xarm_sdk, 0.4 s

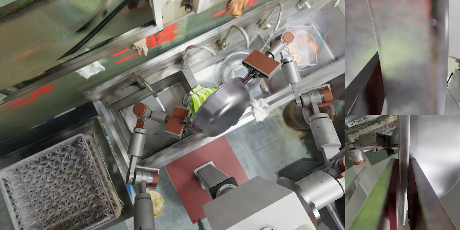R 487 -315 276, -31 95 -9, -88 -25 40, 5. L 380 -19 266, -68 -68 28, -60 73 33, 17. Camera 401 123 1179, 11 -6 -99, -45 -89 0
right.set_servo_cartesian([487.0, -314.7, 276.4, 102.2, 65.7, -150.6])
right.set_gripper_position(50)
left.set_servo_cartesian([380.2, -19.3, 266.1, 49.7, -64.6, -7.3])
left.set_gripper_position(167)

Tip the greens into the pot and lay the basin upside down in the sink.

right.set_servo_cartesian([489.8, -314.4, 274.1, 101.5, 64.8, -151.0])
right.set_gripper_position(0)
left.set_servo_cartesian([383.8, -19.0, 265.7, 49.5, -63.5, -6.9])
left.set_gripper_position(14)
